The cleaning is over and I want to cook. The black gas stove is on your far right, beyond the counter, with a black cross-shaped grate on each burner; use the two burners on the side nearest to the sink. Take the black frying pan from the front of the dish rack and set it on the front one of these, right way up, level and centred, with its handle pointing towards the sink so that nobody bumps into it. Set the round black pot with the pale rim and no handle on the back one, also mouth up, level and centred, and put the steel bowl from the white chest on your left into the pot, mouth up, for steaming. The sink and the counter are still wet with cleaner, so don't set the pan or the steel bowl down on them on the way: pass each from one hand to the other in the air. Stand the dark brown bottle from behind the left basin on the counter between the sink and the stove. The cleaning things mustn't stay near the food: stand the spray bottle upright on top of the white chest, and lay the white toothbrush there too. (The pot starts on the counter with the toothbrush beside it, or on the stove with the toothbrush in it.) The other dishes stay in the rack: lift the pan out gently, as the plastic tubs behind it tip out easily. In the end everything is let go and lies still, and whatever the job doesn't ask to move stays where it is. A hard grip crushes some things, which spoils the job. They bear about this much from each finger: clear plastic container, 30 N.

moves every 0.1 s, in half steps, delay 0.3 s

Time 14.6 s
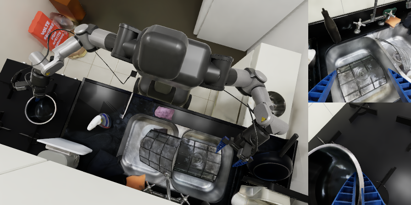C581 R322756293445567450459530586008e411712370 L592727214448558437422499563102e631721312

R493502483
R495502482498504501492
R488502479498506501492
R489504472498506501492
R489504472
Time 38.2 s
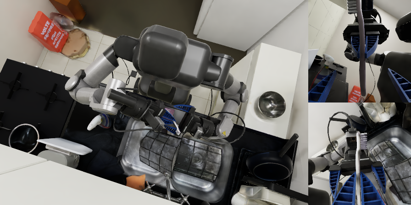C581 R523690259581552472448542426008e418692295 L518697267410464526542454579102e615738301

L500500500500500500460
L500500500500500500460
L500500500500500500460
L500500500500500500474
L500500500500500500490
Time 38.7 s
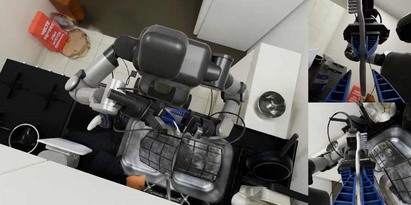C581 R523690259581552472448542426008e418692295 L518697267410464526541454578033e615738301

L500500500500500500490
L500500500500500500490
L500500500
L500500500
L500500500
hold
R500500500500498500540
R500500500500498500540
R499500498500500500533 L499502498
R497502499500502500513 L499500498
L500500500
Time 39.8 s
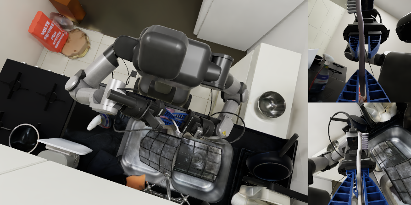C581 R523689259581552473448542425037e418692295 L518697267410464526542454578010e615738301

hold
hold
hold
hold
hold
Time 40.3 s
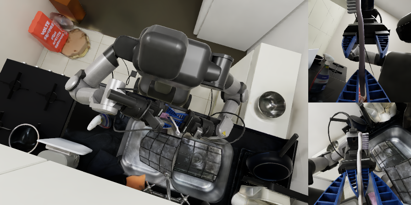C581 R523689259581552472448542426049e418692295 L518697266410464526541454578010e616738301

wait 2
L502504499499498498490e504498503
L507514496494494494490e510494510
L516530491489488488490e518486520
L524544489486484483490e528480530
L533558489482480476490e536472540
L543572487476480470490e540462546
L553584489472480463490e542454550
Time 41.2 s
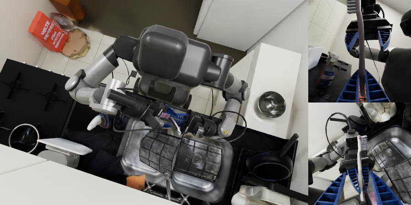C581 R523690259581552472448542426049e418692296 L520703265406473522532457584010e619735305

L564592492471480457490e545442555
L577596498469484449490e545432560
L592602504468490442490e543420556
L605600512468496438490e538410552
L616596520469504432490e534402548
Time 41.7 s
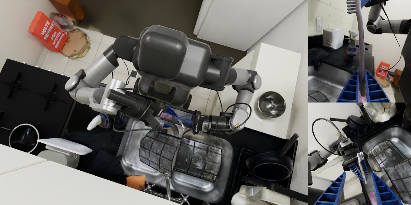C581 R523690259581552472448542426049e418692296 L535725263401512507504475597010e629722317

L626588528472514429490e528396537
L633576533476522429490e522392527
L640562536479530429490e514388517
L642546540482538432490e508388507
L639530539488546433490e502394495
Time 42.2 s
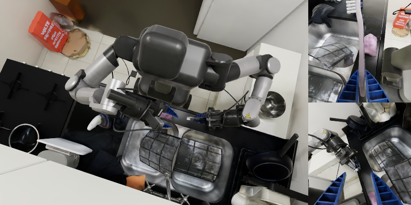C581 R523690259581552472448542426049e418692296 L562747267422563502503502600010e637700327

L634514535494550437490e498400480
L623502527499554441490e493408472
L613492522502556446490e488416463
L599486513506558453490e486426459
L586482507511556457490e486438455
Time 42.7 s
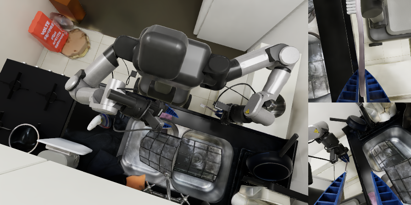C581 R523690259581552472448542426049e418692296 L598756276474596512545501589010e638674326

L569480500512554464490e487450452
L556482494511552471490e487460457
L545484491511546475490e488468458
L534486490512540480490e489476460
L525490491512534484490e492484465
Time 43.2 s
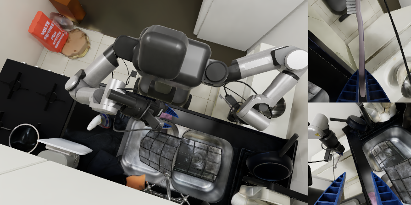C581 R523690259581552472448542426049e418692296 L621752277521596518579472555010e635658316

L517494493509528488490e493490472
L509496492507520492490e495492480
L504498495504512495490e498496488
Le498498497
hold
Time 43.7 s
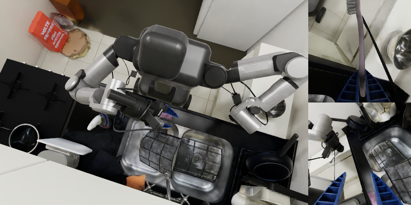C581 R523690259581552472448542426049e418692296 L629749275542589517586455523010e633652308

hold
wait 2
L510498501497492499490e500498509
L542494509490468494490e500496528
L583488522480434488490e499494556
L619486545471408484490e496498578
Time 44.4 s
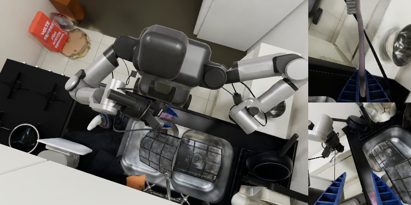C581 R523690259581552472448542426049e418692296 L629749275543589517586454522010e632652308

L641488579466390480490e490504597
L645494620465378478490e486514606
L630506659468372479490e481524609
L605522687472374479490e475534608
L571538696479384482490e472540598
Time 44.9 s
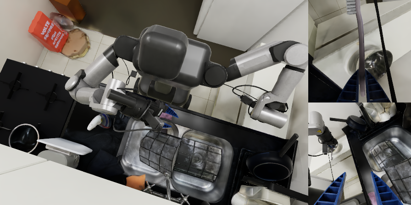C581 R523690259581552472448542426049e418692296 L656746287539588527539458582010e631652324

L534546683483400486490e472542582
L510544648491424491490e475536562
L498530591495456496490e486524536
L496514534497484499490e494508515
L498504505
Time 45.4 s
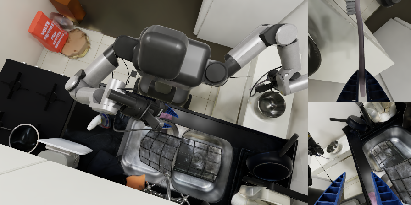C581 R523690259581552472448542426049e418692296 L676754336517590540437478575010e625660348

hold
hold
hold
L508512502490486494490e496510509
L529540507465452483490e486536533
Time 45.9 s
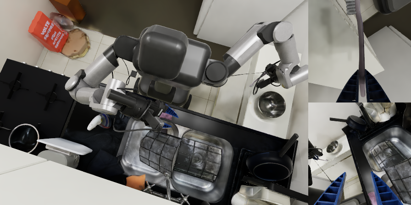C581 R523690259581552472448542426049e418692296 L676756340515590540432480570010e623665353

L547572522441416473490e474568556
L551592542433398471490e464590563
L539592554442402475490e463590553
L519568542463434487490e472564532
L503532517485476497490e490528510
L501508502496496500490
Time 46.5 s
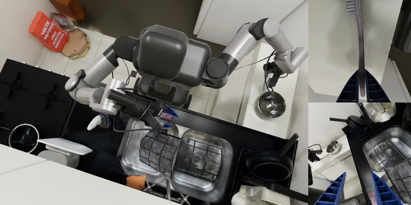C581 R523690259581552472448542426049e418692296 L687772348520598508402519508010e618676362

hold
hold
hold
hold
L499500498500498500520
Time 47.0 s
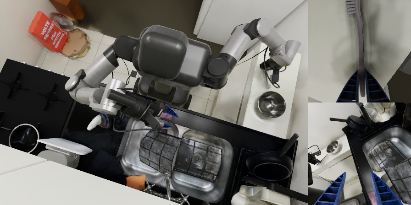C581 R523690259581552472448542426049e418692296 L688776351521598503402521496010e615682365

L499500498500498500520
L500500500500500500515
hold
hold
hold
hold
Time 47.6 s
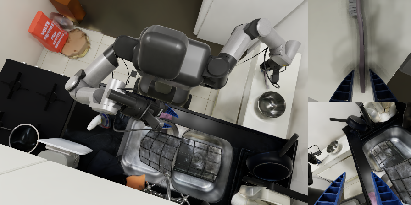C581 R523690259581552472448542426049e418692296 L688776350521598503402521495029e615681365

L500452500500500500521
L500404500500500500521
L505428502501500497511
L503478501
hold
hold
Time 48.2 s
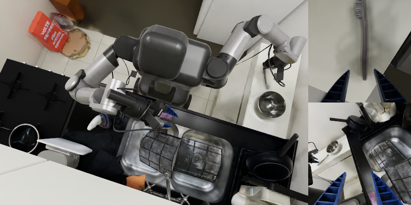C581 R523690259581552472448542426049e418692296 L688764350521598503402521495049e614677366

hold
L500500491494494501500e500504500
L499498462477474504500e501514502
L502492426454450508500e500528504
L507482398436436513500e500540504
L509468385428428519500e500548504
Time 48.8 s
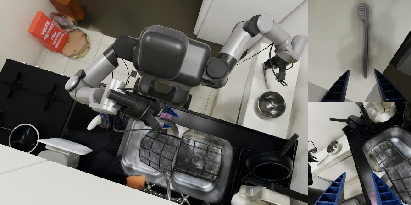C581 R523690259581552472448542426049e418692296 L687764347520598498403519485049e614677366

L510452387425430526500e499548503
L512442402428440527500e498544501
L512446427442454523500e497536499
L508464457463474516500e499524498
L504486482485492506500e501510497
